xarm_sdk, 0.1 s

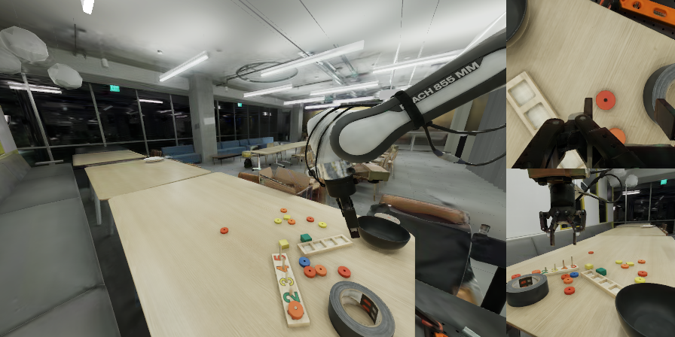R 356 -8 167, -32 -14 -94, -42 91 1, 60. Camera 273 485 460, 68 -69 -25, -71 -70 -1
arm.set_servo_cartesian([356.1, -8.0, 167.0, 179.4, -20.4, -155.0])
arm.set_gripper_position(611)

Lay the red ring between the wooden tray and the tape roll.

finish()
